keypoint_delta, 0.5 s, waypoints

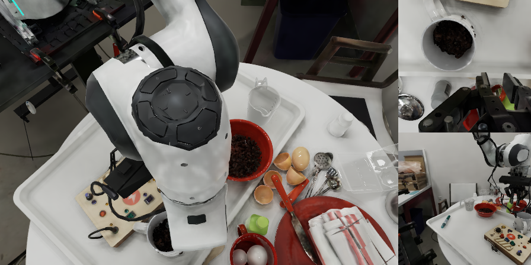R -1 513 101, 4 100 -3, 62 0 79, 22. Camera 659, -1 89 46, 100 1 0

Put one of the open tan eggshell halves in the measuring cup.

R624540578511492467511498455
